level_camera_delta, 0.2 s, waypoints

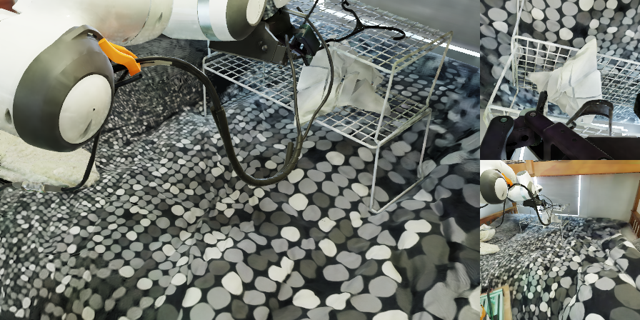R 93 507 1049, 36 82 44, -83 6 55, 88. Camera 898, 0 58 81, 100 0 0

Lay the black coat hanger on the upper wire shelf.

R494512493499501501499
